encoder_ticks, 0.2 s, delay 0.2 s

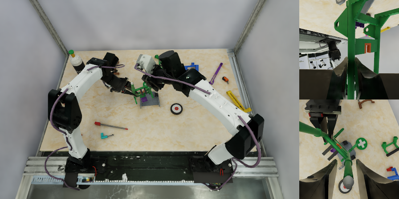R joints 41 85 86 -36 -13 -27, 316 -16 280, 46 69 -56, 89 -40 23, 35. L joints -19 108 92 -66 36 -81, 315 62 167, -9 -59 -80, 88 -43 22, 12. Camera -158 -46 946, 49 4 -87, 1 -100 -4
2517,3019,3028,1640,1900,1744,35,1830,3274,3095,1293,2460,1125,12

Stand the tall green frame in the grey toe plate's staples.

2513,3022,3020,1656,1903,1755,34,1831,3271,3096,1292,2462,1127,0
